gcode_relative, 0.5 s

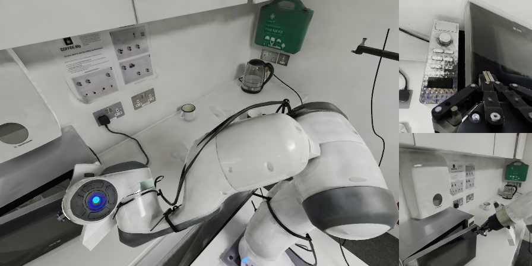R 455 409 229, 68 17 -71, -24 97 1, 0. Camera -16 332 770, 54 -51 -67, -70 -72 -1

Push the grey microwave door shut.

G91 G1 X25.5 Y-5.5 Z-0.2 A0.1 B-0.1 C-0.2 S0.0
